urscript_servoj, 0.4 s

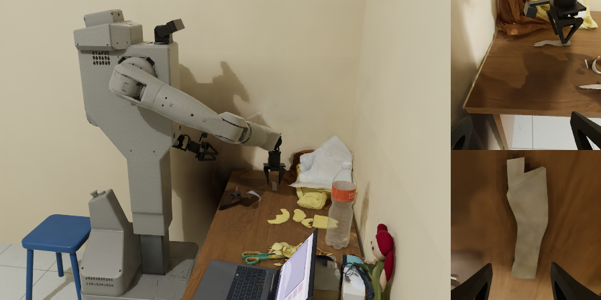R joints -67 -4 101 60 0 -54 65, 583 116 36, 1 -14 -99, 99 11 0, 53. L joints -57 4 2 -131 6 4 0, 276 241 115, 93 -1 -36, -1 -100 2, 89. Camera 547 -1752 881, -10 93 -34, 99 11 0
servoj([-1.1628, -0.0771, 1.7542, 1.0489, 0.0046, -0.9367, 1.1356]) # right
rq_move(106) # right
servoj([-0.9992, 0.0763, 0.0429, -2.2793, 0.1008, 0.0783, -0.0025]) # left
rq_move(3) # left

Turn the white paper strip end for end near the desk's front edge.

servoj([-1.1533, -0.0188, 1.7451, 0.9552, 0.0762, -0.9260, 1.1939]) # right
rq_move(102) # right
